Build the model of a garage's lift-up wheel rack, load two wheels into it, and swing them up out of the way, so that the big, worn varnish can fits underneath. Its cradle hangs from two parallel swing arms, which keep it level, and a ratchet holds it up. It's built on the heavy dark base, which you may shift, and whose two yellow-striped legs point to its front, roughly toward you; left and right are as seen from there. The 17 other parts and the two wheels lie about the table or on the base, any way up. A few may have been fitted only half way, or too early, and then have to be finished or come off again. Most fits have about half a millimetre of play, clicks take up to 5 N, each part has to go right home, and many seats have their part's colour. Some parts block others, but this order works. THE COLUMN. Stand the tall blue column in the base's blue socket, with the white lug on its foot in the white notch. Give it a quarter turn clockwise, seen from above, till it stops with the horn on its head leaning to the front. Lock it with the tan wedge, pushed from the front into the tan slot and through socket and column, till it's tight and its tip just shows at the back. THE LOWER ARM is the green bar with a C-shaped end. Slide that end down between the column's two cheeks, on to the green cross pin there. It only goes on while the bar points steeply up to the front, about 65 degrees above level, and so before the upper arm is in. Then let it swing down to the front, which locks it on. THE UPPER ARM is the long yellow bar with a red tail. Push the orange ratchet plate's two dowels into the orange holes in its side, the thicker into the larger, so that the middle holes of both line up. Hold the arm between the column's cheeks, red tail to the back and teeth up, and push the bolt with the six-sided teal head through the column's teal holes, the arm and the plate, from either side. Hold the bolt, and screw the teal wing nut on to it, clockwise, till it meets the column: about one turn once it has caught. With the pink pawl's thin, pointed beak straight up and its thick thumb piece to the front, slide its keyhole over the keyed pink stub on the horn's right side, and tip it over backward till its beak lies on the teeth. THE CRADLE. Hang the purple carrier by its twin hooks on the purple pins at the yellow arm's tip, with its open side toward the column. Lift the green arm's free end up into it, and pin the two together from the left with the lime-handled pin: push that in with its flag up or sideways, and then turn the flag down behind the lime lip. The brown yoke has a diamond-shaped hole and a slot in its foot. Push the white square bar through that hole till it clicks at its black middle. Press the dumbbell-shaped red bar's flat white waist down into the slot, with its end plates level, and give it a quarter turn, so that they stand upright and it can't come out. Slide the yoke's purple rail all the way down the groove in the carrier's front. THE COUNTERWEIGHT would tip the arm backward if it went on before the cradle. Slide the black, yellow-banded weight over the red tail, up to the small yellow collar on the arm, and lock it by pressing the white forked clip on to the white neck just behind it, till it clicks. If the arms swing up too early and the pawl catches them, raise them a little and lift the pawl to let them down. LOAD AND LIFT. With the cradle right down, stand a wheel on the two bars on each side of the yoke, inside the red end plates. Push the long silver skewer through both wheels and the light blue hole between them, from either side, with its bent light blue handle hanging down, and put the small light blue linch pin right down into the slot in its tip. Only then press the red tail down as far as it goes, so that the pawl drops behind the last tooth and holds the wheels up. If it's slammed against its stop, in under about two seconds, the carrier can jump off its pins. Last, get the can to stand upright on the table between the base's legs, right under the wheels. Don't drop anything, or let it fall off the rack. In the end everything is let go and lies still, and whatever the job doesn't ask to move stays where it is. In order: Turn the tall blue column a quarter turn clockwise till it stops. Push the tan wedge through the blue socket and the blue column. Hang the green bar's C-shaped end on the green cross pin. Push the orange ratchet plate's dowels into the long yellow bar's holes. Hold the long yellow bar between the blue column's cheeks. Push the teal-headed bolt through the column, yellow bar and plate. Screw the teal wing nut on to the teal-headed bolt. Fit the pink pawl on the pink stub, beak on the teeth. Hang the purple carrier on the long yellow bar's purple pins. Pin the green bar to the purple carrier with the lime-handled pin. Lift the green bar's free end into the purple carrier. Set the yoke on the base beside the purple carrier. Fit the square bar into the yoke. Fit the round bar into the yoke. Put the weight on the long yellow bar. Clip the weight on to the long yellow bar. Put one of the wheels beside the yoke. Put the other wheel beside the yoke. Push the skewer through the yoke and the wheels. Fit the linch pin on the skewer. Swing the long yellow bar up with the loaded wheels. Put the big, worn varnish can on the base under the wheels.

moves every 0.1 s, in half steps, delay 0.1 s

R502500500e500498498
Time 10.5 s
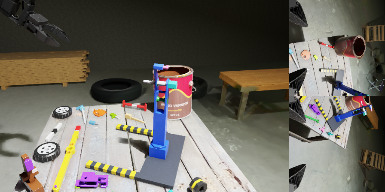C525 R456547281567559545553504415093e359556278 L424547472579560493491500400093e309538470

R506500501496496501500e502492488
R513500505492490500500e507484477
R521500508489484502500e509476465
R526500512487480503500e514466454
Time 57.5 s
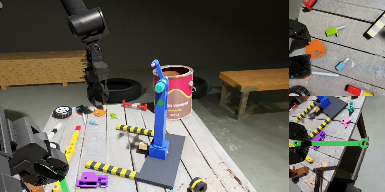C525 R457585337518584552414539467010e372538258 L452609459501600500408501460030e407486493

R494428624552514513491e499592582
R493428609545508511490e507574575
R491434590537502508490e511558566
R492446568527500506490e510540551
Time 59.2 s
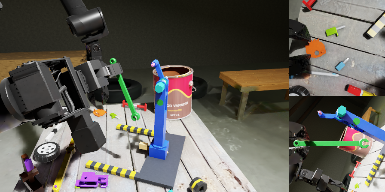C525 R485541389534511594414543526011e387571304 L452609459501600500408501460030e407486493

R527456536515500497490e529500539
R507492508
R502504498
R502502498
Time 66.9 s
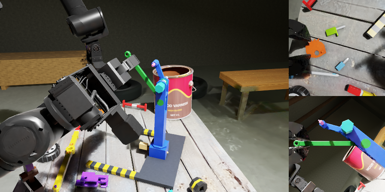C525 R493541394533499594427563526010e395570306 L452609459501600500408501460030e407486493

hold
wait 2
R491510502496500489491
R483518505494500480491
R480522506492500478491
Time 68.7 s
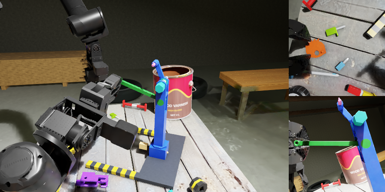C525 R483558398532499595474596510010e392568296 L452609459501600500408501460030e407486493

R496526499492500478491
R498528500492500478491
R498526500492500478491
R500528500490500478491
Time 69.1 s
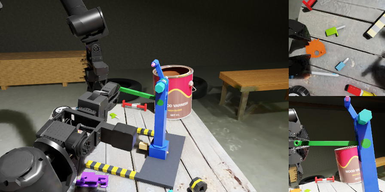C525 R482563398532499595488599505010e392568295 L452609459501600500408501460030e407486493

R502528500490500478490
R502526500492500478490
R504526499492500478490
R504526499492500478490
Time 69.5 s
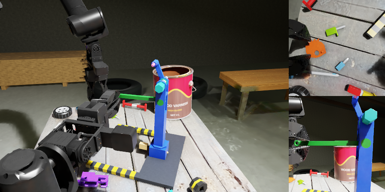C525 R481569399531499595505600499011e392568295 L452609459501600500408501460030e407486493

R506526499490500478490
R509526498491502476490
R509526498493502476490
R509522498494500478490
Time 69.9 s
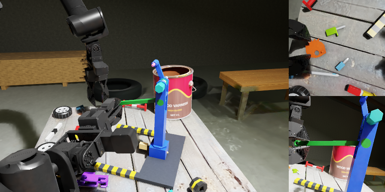C525 R482576398532500595524597492011e393567294 L452609459501600500408501460030e407486493

R509522498492500478490
R511520498492500480490
R511516498494500482490
R511514498495500485490
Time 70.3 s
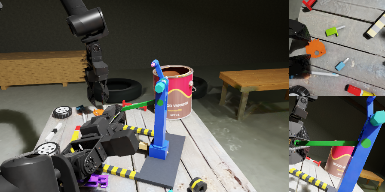C525 R484581398532500595538592487011e394567293 L452609459501600500408501460030e407486493

R511512498495500485490
R511510498495500487490
R509508498496500489490
R508508500496500489490
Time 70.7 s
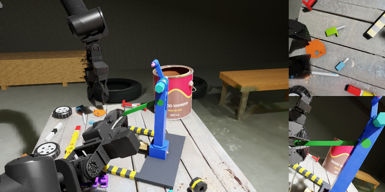C525 R485584397532501595546588484011e394566293 L452609459501600500408501460030e407486493

R508508500496500489490
R508506500498500489490
R506502499499500494490
R506502499499500494490
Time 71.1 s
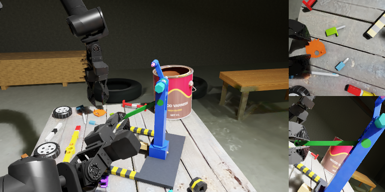C525 R487586397532500595552583482011e395566293 L452609459501600500408501460030e407486493

R508502500497500493490
R508502500497500493490
R506500499497500493490
R506500501
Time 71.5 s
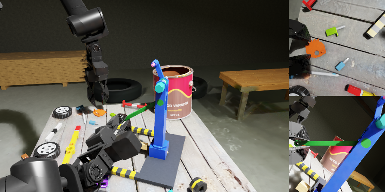C525 R487587396531501595555581481011e396566293 L452609459501600500408501460030e407486493

R506500501499500496490
R506500501499500494490
R506500501
R506498501499500496490
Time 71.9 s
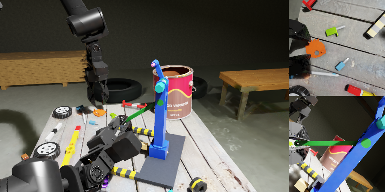C525 R488588396531501595558579480011e396566293 L452609459501600500408501460030e407486493

R506498501
R506498501499500496490
R506500499499500494490
R506500499
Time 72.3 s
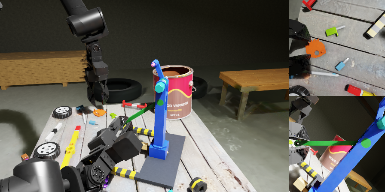C525 R489589396531501595561577479011e397566293 L452609459501600500408501460030e407486493

R506498501499502496490
R506498501499502496490
R504498501
R502496502
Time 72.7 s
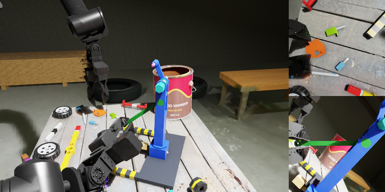C525 R489590396532501595562575478011e397566294 L452609459501600500408501460030e407486493

R502496502
R502496502
R502496502
R502496500
R502496500
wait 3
R502498500500500498519
R502498500500500498519
R500498500500500500516
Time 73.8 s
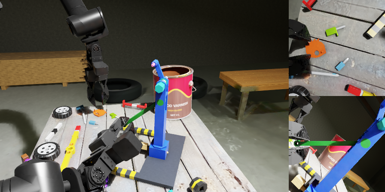C525 R490589396532500595563575478017e397566294 L452609459501600500408501460030e407486493

R498504502498498500507
R498502502
R498502500
R498504498
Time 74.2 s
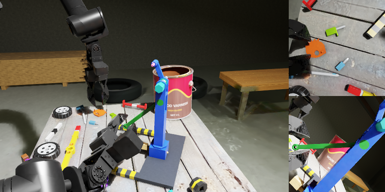C525 R490589396532500595563574479028e397566294 L452609459501600500408501460030e407486493

R498504500
R496502491
R493500484
R492498480
R494496482
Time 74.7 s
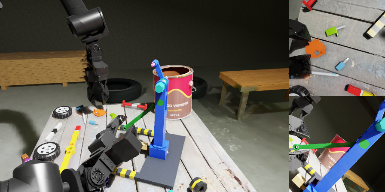C525 R489589394532501595564574478028e397566292 L452609459501600500408501460030e407486493

R493498484
R493498486
R495498487
R496498489
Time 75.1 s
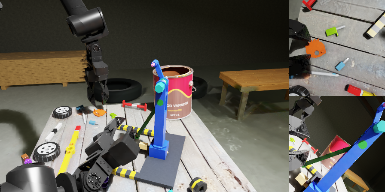C525 R488589391531501595564574478028e395565290 L452609459501600500408501460030e407486493

R496498489
R494498491
R496498491
R497496493
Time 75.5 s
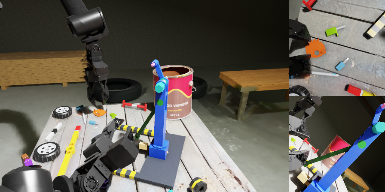C525 R487589389531501595564574478028e395564289 L452609459501600500408501460030e407486493

R497496493
R497496493
R497498493
R497498493
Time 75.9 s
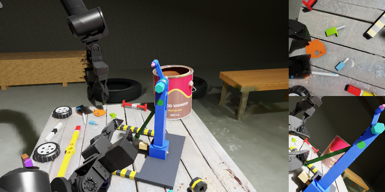C525 R487589388531501595564574478028e394564288 L452609459501600500408501460030e407486493

R497498495
R497498495
R497496495
R497496493
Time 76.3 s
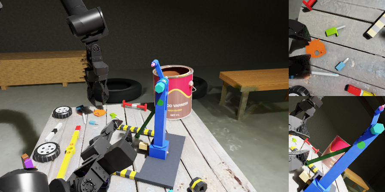C525 R487589387531501595563574478028e394564287 L452609459501600500408501460030e407486493

R497498493
R497498493
R497498495
R499496496
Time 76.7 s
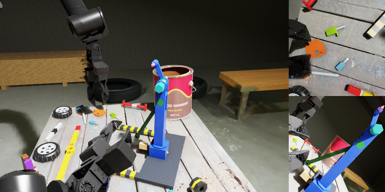C525 R486589386531501595563574478028e393564286 L452609459501600500408501460030e407486493

R499498496
hold
hold
hold
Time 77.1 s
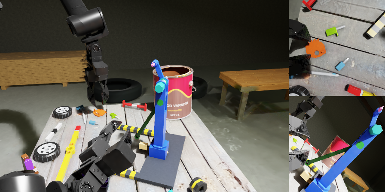C525 R486588385531501595564574478028e393563286 L452609459501600500408501460030e408486493

hold
L500508500500500500540
L500516500500500500540
L500518500500500500535
L500512502500500500517
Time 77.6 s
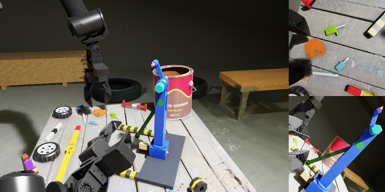C525 R486588385531501595564574478028e393563286 L452611459501600500408500460061e408487492

L502510500500500500507
L502512500
L500514502
L500514502
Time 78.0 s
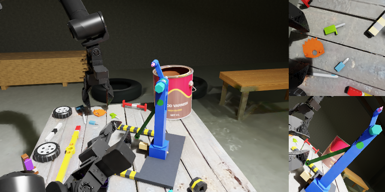C525 R486588385531501595564574478028e393563286 L452613459500600500408500460073e409488492

L500510502
L500510502
L502510500
L500510502
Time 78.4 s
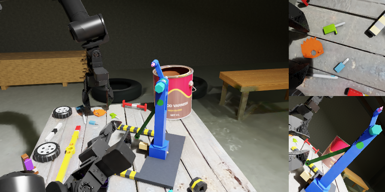C525 R486588385531501595564574478028e393563286 L452615459500600500408500460073e409489492

L500508502
L502508502
L502510502
L500510500
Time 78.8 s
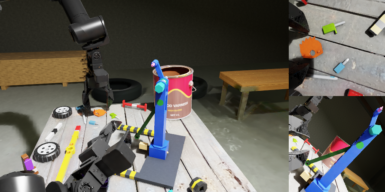C525 R486588385531501595564574478028e393563286 L452616459500600500408500460073e410490492

L500508500
L500508500
L502508502
L502510502
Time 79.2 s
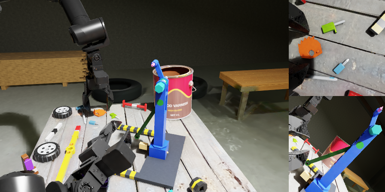C525 R486588385531501595564574478028e393563286 L452618459500600500408500460073e410491491

L502508502
L500506500
hold
hold
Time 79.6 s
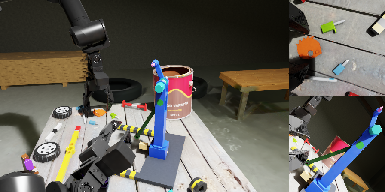C525 R486588385531501595564574478028e393563286 L452619459500600500408500461073e411492491

hold
L502500502500500498460
L500500500500500498460
L498500500500500500460
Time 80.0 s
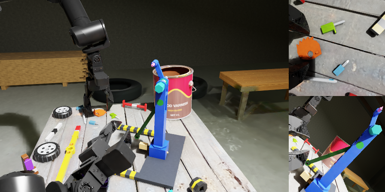C525 R486588385531501595564574478028e393563286 L452619459501600500408501460061e411492491

L502502502500500500460
L502502502500500500460
L500502502500500500460
L500490502
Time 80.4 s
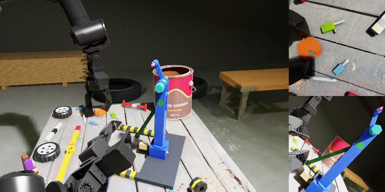C525 R486588385531501595564574478028e393563286 L452619459501600500408500460055e410492491

L500478500
L500442500
L502414500
L508438500
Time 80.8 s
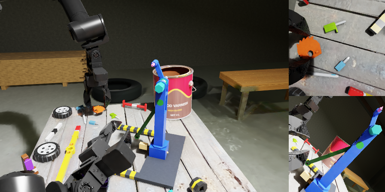C525 R486588385531501595564574478028e393563286 L451612459500600500408500460055e409489492

L506476499
hold
hold
hold
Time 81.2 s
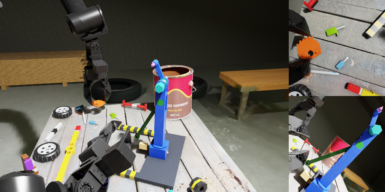C525 R486588385531501595564574478028e393563286 L452607459501600500408501461055e407485493

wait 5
L510494484496502497490e500500500
L534480444482510490490e492502507
L565450387464518476490e480504516
L584410344452526465490e468508524
L589362319446536456490e459508528
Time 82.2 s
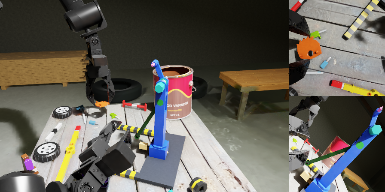C525 R486588385531501595564574478028e393563286 L460600444511598483405505468055e404485495

L578318312444546447490e453510531
L547286324446550444490e446512532
L513268350453554441490e442512531
L480272381463554441490e443512527
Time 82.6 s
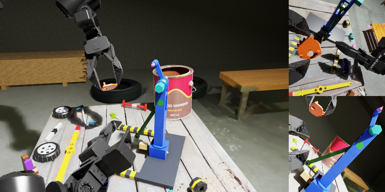C525 R486588385531501595564574478028e393563286 L473563408530575442406533494055e394487501

L453298412475550444490e446510523
L441338441484542450490e451508518
L444386464492532461490e463508513
L463434482497518477490e476506507
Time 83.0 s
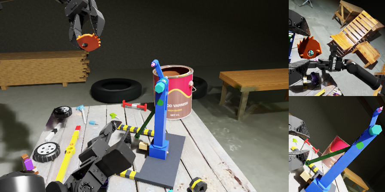C525 R486588385531501595564574478028e393563286 L466529392531554422424563514055e385489505

L483472492498508489490e489502504
L495496497
hold
hold
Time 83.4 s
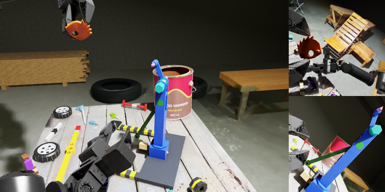C525 R486588385531501595564574478028e393563285 L461521390530550418432571519055e382490506

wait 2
R497496485502502502500e492496490
R490484441504506503500e471484463
R478468389504508501500e447464432
R462446359504508501500e434440406
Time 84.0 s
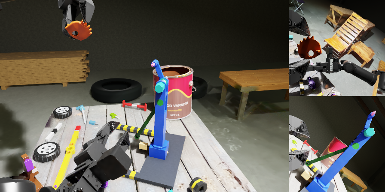C525 R485586381533499594562575479028e391562283 L461521390529550418432571519055e382490506

R445422362502502498500e432416396
R431404389502494498500e444398398
R425396429502486498500e464390411
R423402469502480498500e482396429
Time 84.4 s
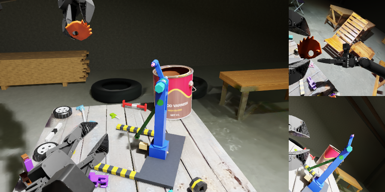C525 R476570355534495594563576481028e378547263 L461521390530550418432571519055e382490506

R433422496502480500500e496416450
R454454507502486502500e500448471
R479484504500494500500e500478490
R496498501
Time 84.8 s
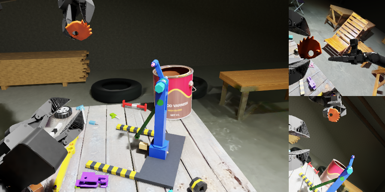C525 R463554351522493597565576491028e377530253 L461521390530550418432571519055e382490506

hold
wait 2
R501500496e501494496
R504500482496500501500e506478489
R505500466493498503500e514456481
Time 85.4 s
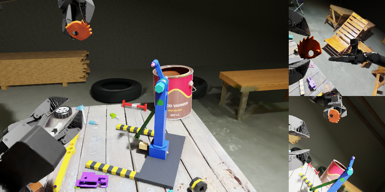C525 R463553351522493597565575491028e377527252 L461521390530550418432571519055e382490506

R511494457491494502500e528436475
R513488460490490500500e544422477
R516478473492488500500e561414482
R518472494496482501500e580414490
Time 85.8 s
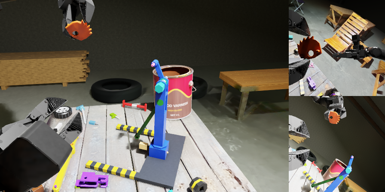C525 R465550344517498599565575491028e385515248 L461521390530550418432571519055e382490506

R516466522500474500500e601424505
R512462550506470499500e614440520
R506458579514468501500e619462535
R495458599522466505500e620488550
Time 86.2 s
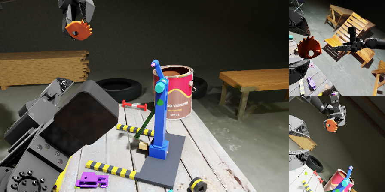C525 R467541350498494600567574505028e404502250 L461521390530550418432571519055e382490506

R487456612529466506500e616512561
R482456613535470509500e604534569
R478458606536474512500e588548570
R477460589536478512500e568554565
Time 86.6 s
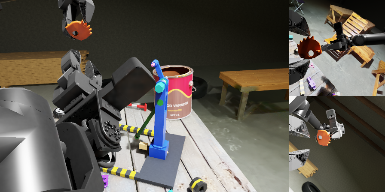C525 R465532369479476595560573532028e425502260 L461521390530550418432571519055e382490506

R481466570532484511500e549552557
R490474549526490512500e534542544
R494486527517494508500e517526526
R500496510505498503500e506512511
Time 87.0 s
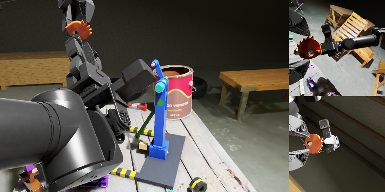C525 R461524385470452582549566557028e436512272 L461521390530550418432571519055e382490506

hold
R504500499
R502502498
R502502498
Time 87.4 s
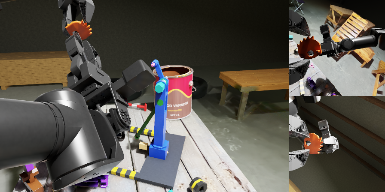C525 R461523386470450581548566558028e436513273 L461521390530550418432571519055e382490506

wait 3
R499498506500502500540
R496494511500502500540
R494492511500500500532
R494492511500500500514
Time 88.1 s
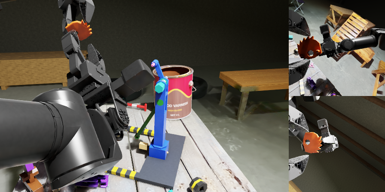C525 R461523387471451582549566557060e436513273 L461521390530550418432571519055e382490506

R494490511
R492488511500502500500
R494490509
R494492507
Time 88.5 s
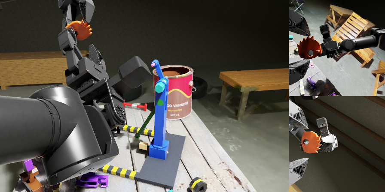C525 R460522389472451583549567556069e436513272 L461521390530550418432571519055e382490506

R496492507
R496492507
R496492509
R496492509
